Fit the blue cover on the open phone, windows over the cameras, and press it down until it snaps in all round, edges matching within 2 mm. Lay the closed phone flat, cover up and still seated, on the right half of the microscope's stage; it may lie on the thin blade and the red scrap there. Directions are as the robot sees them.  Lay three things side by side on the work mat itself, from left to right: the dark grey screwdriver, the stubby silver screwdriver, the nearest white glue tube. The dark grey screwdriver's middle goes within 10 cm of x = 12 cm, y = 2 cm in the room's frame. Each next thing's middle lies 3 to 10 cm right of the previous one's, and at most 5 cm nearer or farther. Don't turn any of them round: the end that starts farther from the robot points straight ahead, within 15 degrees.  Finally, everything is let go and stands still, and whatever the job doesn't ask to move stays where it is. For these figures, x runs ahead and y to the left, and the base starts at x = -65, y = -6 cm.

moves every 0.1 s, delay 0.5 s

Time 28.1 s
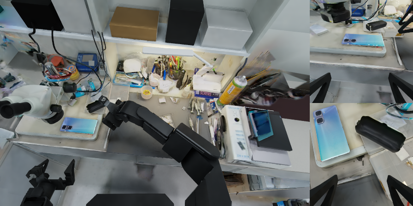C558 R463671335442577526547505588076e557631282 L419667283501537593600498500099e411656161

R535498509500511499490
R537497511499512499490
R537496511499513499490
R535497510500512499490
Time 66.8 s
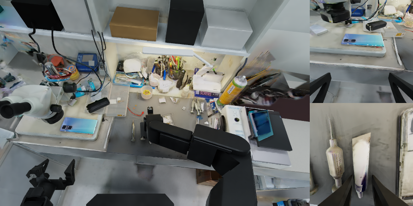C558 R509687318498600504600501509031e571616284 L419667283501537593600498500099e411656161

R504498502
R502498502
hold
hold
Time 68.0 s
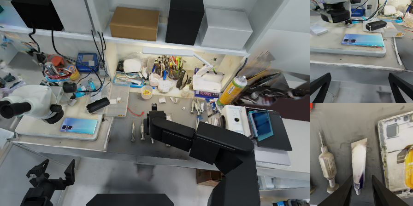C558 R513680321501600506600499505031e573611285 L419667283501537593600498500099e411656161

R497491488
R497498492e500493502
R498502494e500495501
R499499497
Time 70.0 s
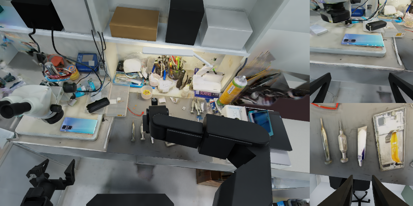C558 R512664315500600506600500507031e576600287 L419667283501537593600498500099e411656161

hold
hold
hold
hold
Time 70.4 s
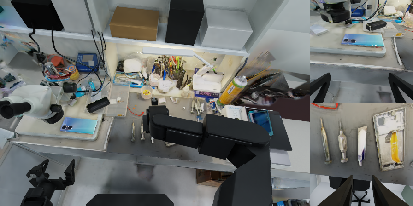C558 R512664315500600506600500507031e576600287 L419667283501537593600498500099e411656161

done
